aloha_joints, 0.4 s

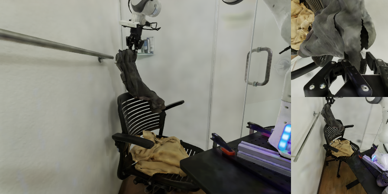R joints 2 33 22 -67 -11 116 82, 758 243 491, 27 15 -95, 84 45 31, 41. Camera -156 574 396, 89 -40 -21, -42 -91 -4
[0.038, 0.582, 0.382, -1.171, -0.188, 2.032, 1.435, 0.46]

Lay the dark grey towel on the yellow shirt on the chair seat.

[-0.003, 0.394, 0.395, -1.173, -0.102, 1.920, 1.395, 0.00]
